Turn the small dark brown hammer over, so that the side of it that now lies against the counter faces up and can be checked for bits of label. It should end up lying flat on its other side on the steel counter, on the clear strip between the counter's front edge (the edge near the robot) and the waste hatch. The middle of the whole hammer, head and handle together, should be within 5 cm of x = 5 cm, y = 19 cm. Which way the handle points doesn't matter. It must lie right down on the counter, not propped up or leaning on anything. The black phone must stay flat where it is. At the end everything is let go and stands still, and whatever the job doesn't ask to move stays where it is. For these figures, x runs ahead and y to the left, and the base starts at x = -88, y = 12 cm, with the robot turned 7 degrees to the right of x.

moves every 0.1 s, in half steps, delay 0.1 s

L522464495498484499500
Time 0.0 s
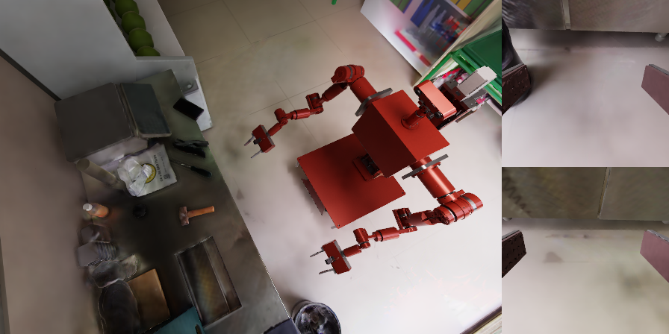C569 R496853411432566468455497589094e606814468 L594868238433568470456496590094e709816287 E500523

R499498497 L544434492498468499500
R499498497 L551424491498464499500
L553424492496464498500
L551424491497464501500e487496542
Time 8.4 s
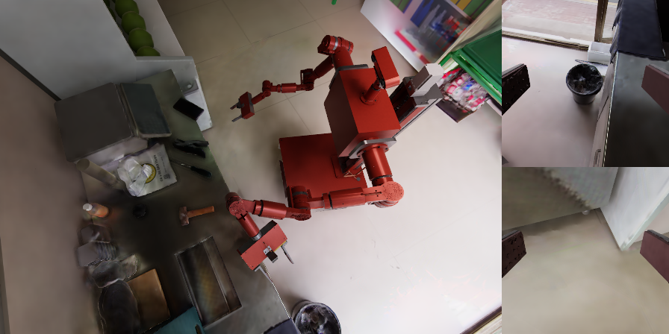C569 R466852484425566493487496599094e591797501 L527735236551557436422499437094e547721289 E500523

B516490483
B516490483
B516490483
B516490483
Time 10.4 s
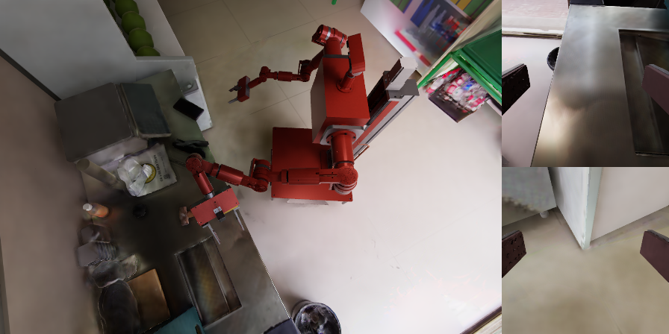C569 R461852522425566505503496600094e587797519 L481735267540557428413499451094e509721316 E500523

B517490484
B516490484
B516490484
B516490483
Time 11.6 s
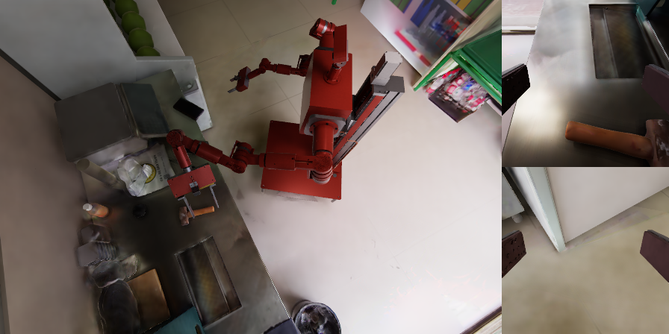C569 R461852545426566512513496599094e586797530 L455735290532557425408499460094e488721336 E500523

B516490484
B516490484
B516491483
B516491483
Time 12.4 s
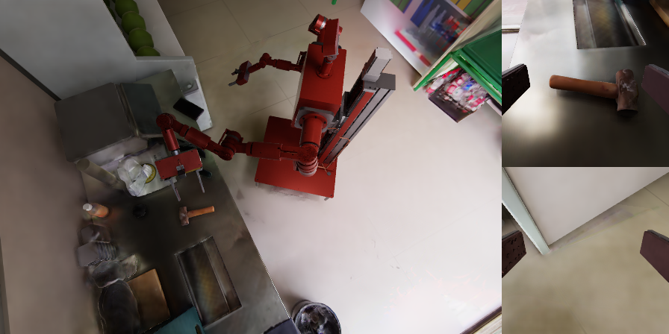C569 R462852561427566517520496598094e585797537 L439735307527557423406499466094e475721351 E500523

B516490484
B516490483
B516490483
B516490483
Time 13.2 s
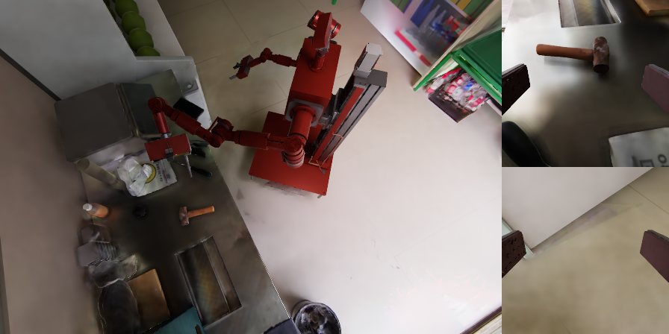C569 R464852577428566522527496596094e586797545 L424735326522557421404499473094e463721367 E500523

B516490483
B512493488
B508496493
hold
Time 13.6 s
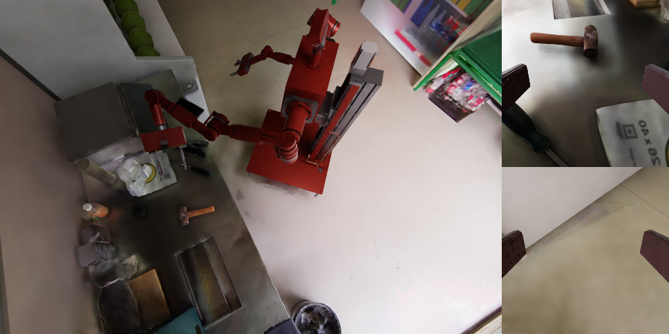C569 R465852584429566524529496596094e586797548 L418735333520557420403499475094e458721373 E500523

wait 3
B497500499
B492500500
B487500500
B483500500
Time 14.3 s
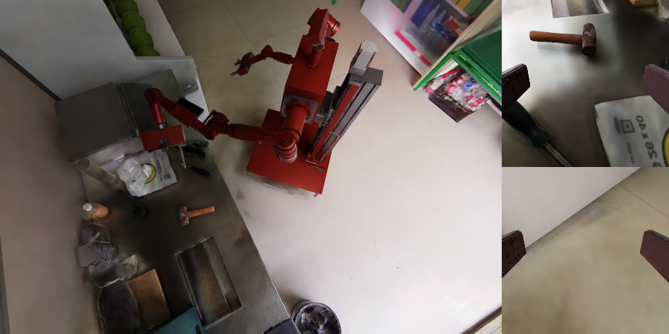C569 R466852584429566524529496595094e587797548 L418735334519557420403499475094e458721373 E500523

B481500500
B481500500
B481500500
B481500500
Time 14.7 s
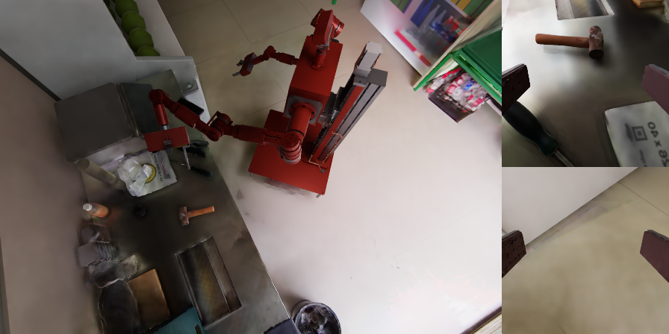C569 R471852582429566524529496595094e592797546 L423735332519557420403499475094e463721372 E500523

B481500500
B481500500
B486500500
B491500500
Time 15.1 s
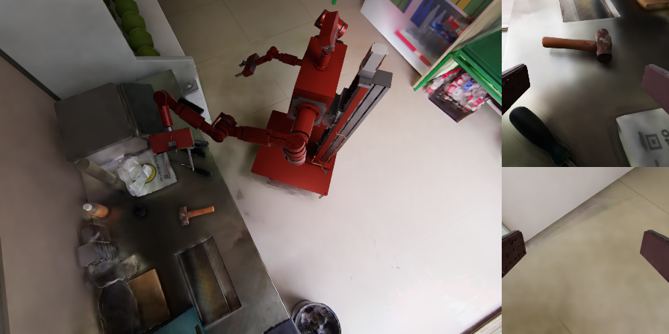C569 R476852581429566524529496595094e596797545 L428735330519557420403499475094e467721370 E500523

hold
hold
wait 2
L494516483e500514494
L480556441495500497500e499548477
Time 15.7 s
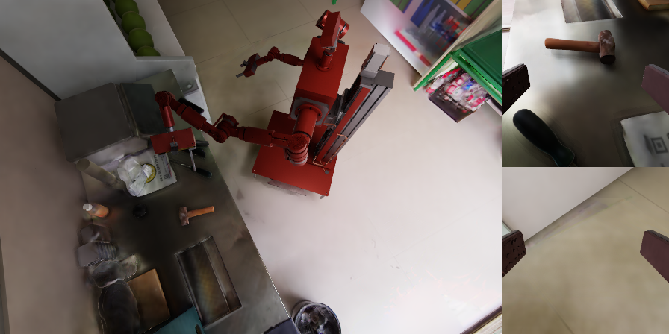C569 R477852581429566524529496595094e597797545 L429736329520557420403499475094e469724368 E500523

L472592398489500497500e501578460
L478604372484500495500e509596451
L492590376483500493500e514586455
L503554415488500496500e513558468
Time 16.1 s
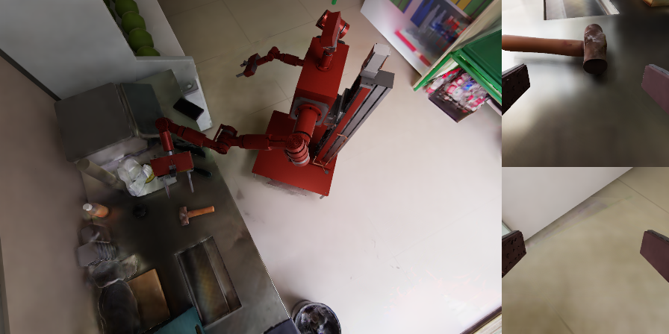C569 R477852581429566525530496595094e597797545 L424756305522548415403500475094e470737362 E500523

L503520465e506524487
L500502494
hold
hold
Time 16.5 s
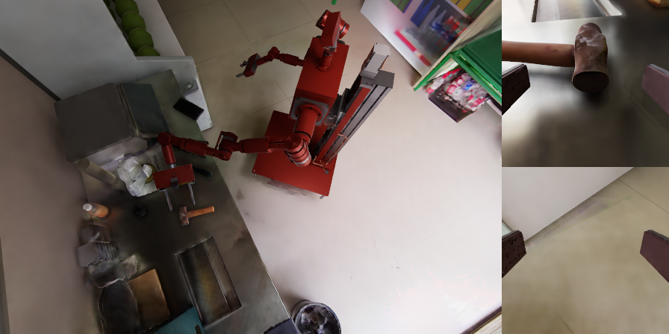C569 R477852580429566524529496596094e597797545 L425759299523545414403500474094e471742358 E500523

hold
L501502496500500500489
L499506492500500500489
L501506489500500500495
L501504491
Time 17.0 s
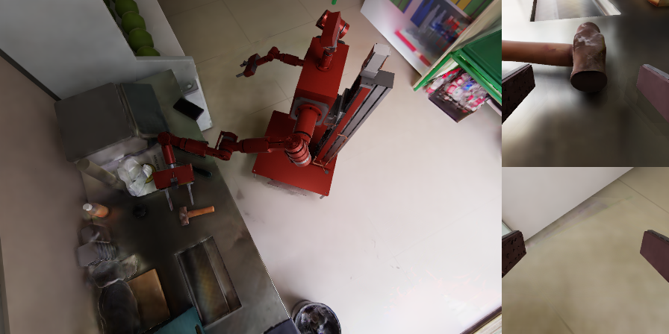C569 R477852580429566524529496596094e597797545 L425759299522546414403500475086e471743358 E500523

L500504494500500500487
L500504494500500500487
L500504494500500500494
L500504494
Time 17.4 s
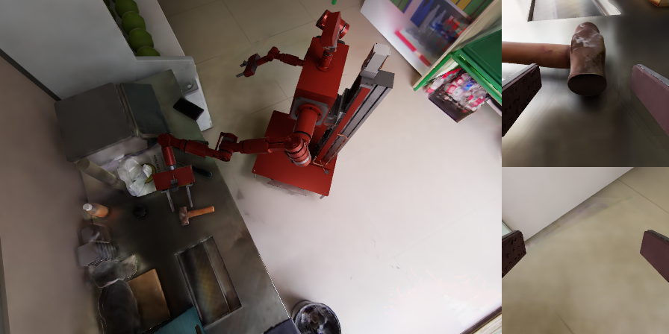C569 R477852580429566524529496596094e597797545 L425760297522546414403499475074e471743357 E500523

L500504494
L501502496
L501502496500500500487
L500504494500500500487
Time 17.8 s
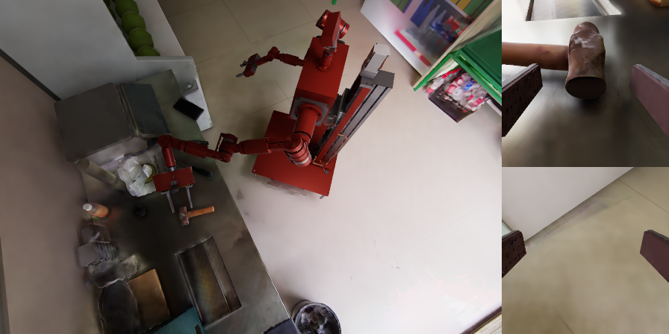C569 R477852580429566524529496596094e597797545 L425761296522545414403499475070e471744356 E500523

L500504494500502500495
L500504494
L500504494
L500502494
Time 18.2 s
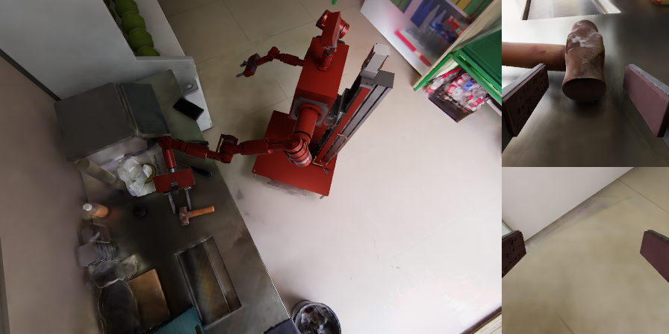C569 R477852580429566524529496596094e597797545 L425762295522545414403499475062e472745356 E500523

L501502497500500500460
L500500500500500500460
L500500500500500500460e497496492
L500500500500500500469
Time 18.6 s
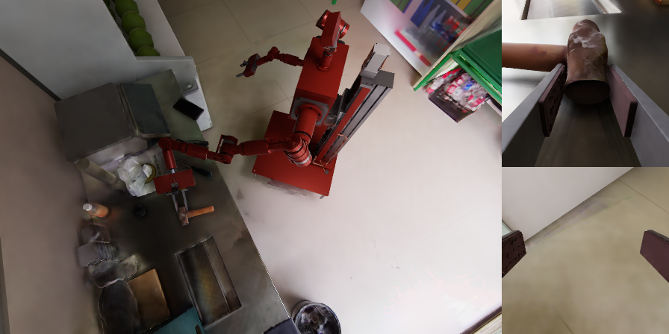C569 R477852580429566524529496596094e597797545 L425762294522546414403499475033e472746355 E500523

L500500500499500498469
L500498500500500500469
hold
hold
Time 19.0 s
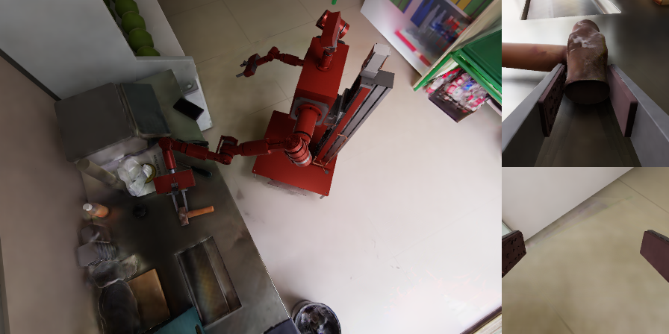C569 R477852580429566524529496596094e597797545 L425762294522545414403499475033e472746355 E500523

hold
hold
L500474500
L500448500
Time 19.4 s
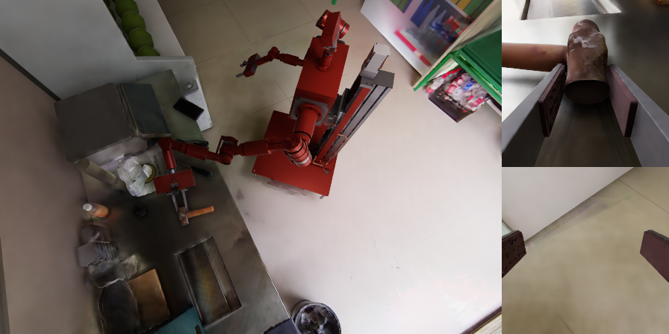C569 R477852580429566524529496596094e597797545 L425762294522546414403501476033e471744354 E500523

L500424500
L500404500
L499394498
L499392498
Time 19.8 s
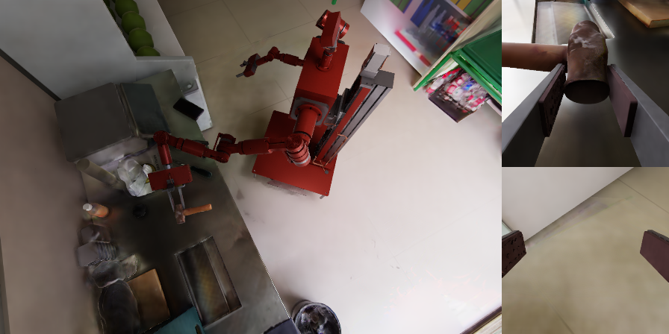C569 R477852580429566524529496596094e597796545 L425746294521546414403501476033e469736354 E500523

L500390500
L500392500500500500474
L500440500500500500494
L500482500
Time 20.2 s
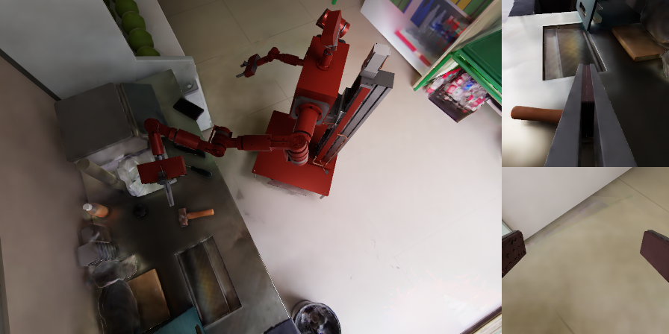C569 R477853580429566524529496595094e597795545 L424723294521545413403499476000e466721354 E500523

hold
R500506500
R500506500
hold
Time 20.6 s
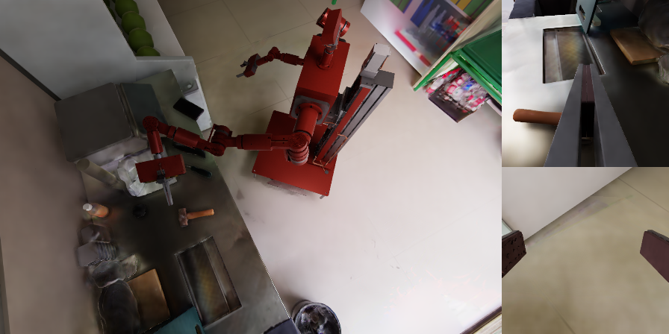C569 R477853580429567524529496595094e597794545 L424722294521545413403499476000e466718353 E500523

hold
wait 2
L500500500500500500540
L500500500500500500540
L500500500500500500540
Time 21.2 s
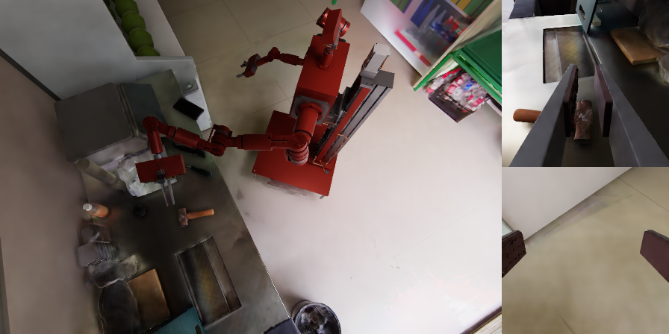C569 R477853580429567524529496596094e597794545 L424722294521545413403499476033e466718353 E500523

L500500500500500500540
L500498500500500500540
L500500500500500500527
L500500500500500500509
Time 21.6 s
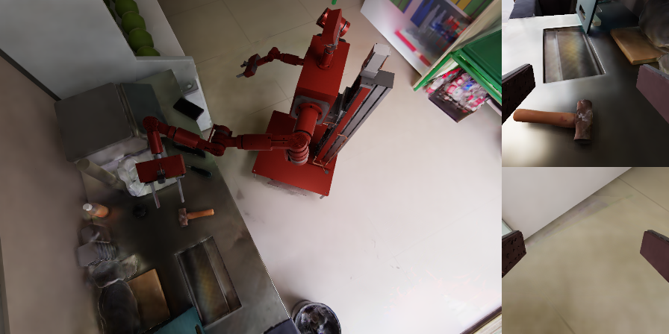C569 R477853580429567524529496596094e597794545 L424722294521545413403499476089e466718353 E500523

hold
hold
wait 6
L496522501e501516502
L489580506500504500500e506560504
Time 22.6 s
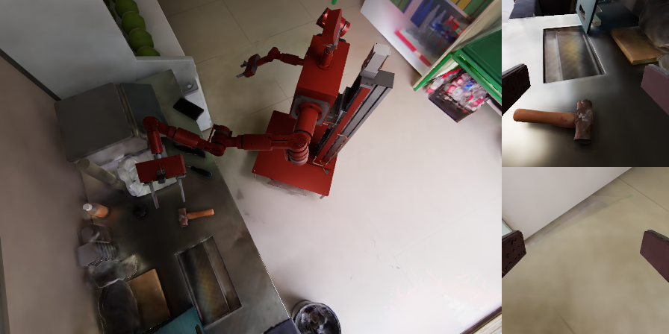C569 R477853580429567524529496596094e597794545 L424723294521545413403499476094e467721353 E500523

L491640509e516608505
L503668508499504498500e528624503
L513656502e536616501
L515604499e529576499
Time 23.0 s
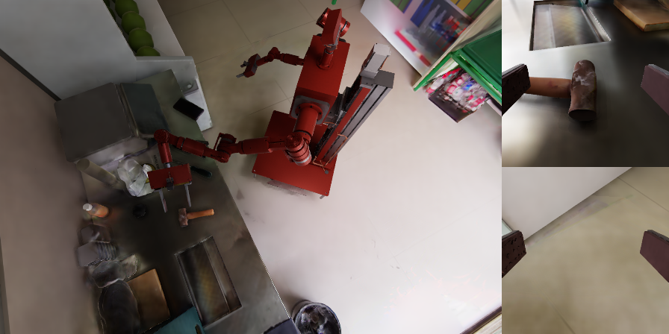C569 R477853580429567524529496596094e597794545 L424752295520545413402500478094e470739354 E500523

L508542499e513530500
L502508499
hold
hold
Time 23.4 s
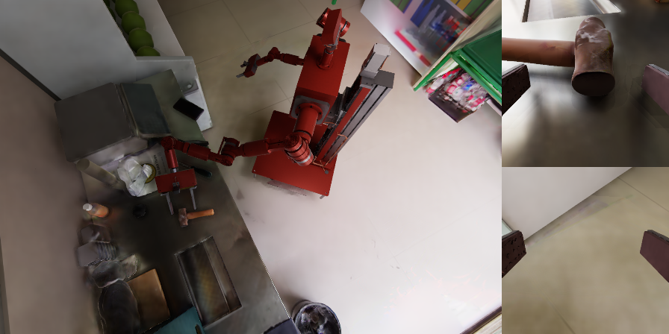C569 R477853580429567524529496596094e597794545 L426762295520545413402501478094e473747354 E500523

hold
L499500498501500502484
L498502494501502502484
L497502492500502500494
L497502492
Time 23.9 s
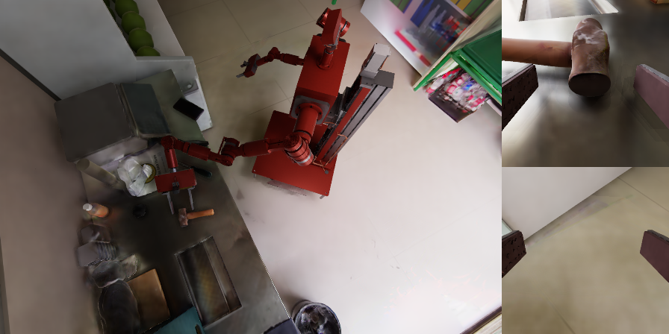C569 R477853580429567524529496596094e597794545 L425762295518546413402499479080e473748354 E500523

hold
L499500496500500500483
L498500494500500500483
L497502492501500502493
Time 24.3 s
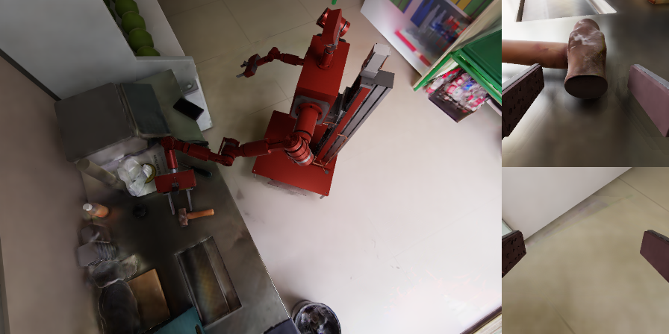C569 R477853580429567524529496596094e597794545 L425762294518545413402499480066e473748353 E500523

L497502492
L499500496
L500500500500500500460
L502500499500500500460
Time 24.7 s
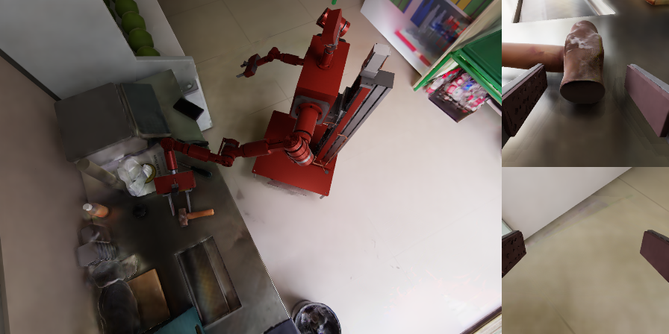C569 R477853580429567524529496596094e597794545 L424762293518546413402499480056e473748353 E500523

L500500500500500500460
L500500500500500500468
L500500500500500500469
L500500500500500500469
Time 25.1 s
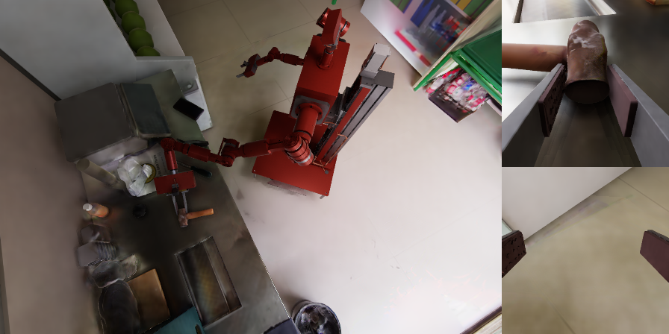C569 R477853580429567524529496596094e597794545 L425762293518545413402499479033e473748353 E500523

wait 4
L499500498500500500514
L500500500500500500511
L500498500500500500507
hold
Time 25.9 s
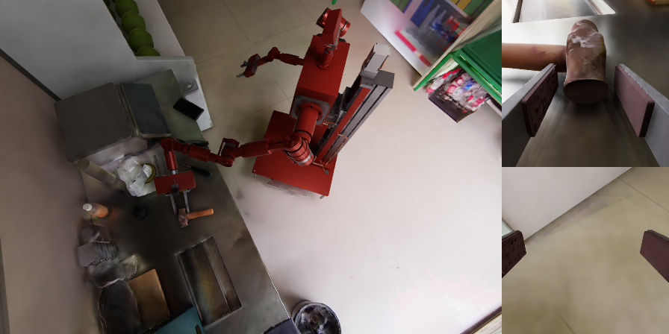C569 R477853580429567524529496596094e597794545 L424762293518546413402499480045e473748353 E500523

hold
hold
L500504500
L499506498
L501506497
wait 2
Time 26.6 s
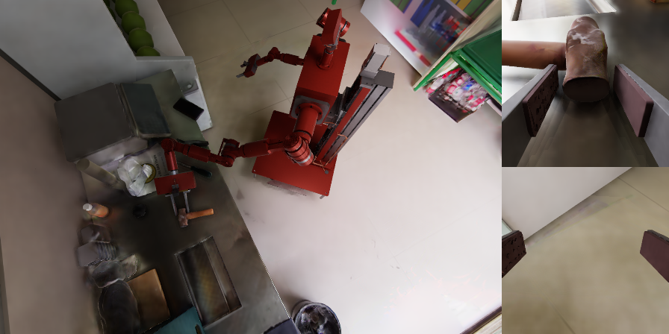C569 R477853580429567524529496596094e597794545 L424763293518545413402499480045e474748353 E500523

L500500500500500500460
L500500500500500500460
L500500500500500500469
L500498500500500500469
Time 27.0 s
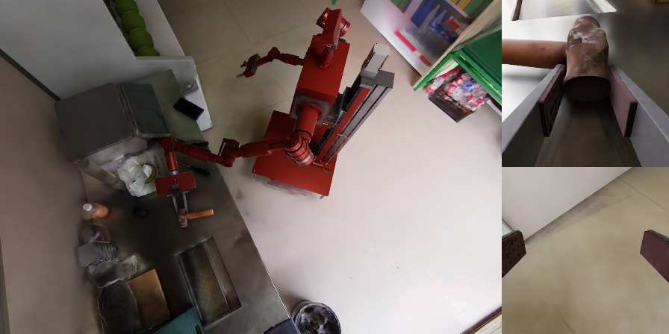C569 R477853580429567524529496596094e597794545 L425763292518545413402499479033e474748352 E500523

L500498500500500500469
L500500500
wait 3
L500490500
L500482500
L500468500
L499458498
L499472498
L500490500
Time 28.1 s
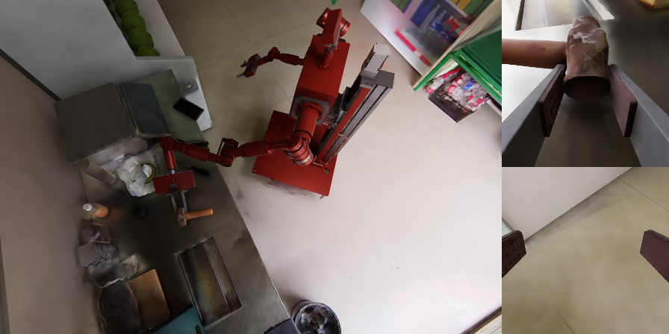C569 R477853580429567524529496596094e597794545 L424759292518546413402500480033e473746352 E500523

hold
hold
L500472500
L500446500
L499426498
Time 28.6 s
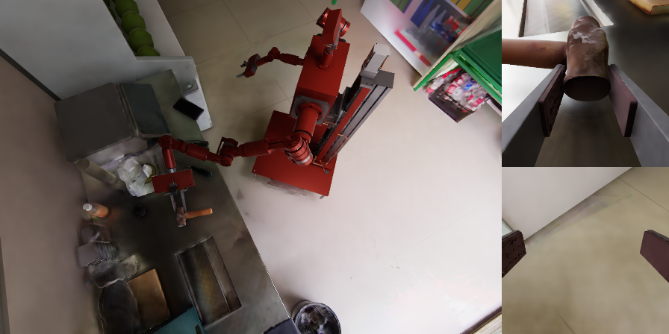C569 R477853580429567524529496596094e597794545 L424755292518546413402500480033e472744352 E500523

L500418500
L500420500
L500426500
L500458500
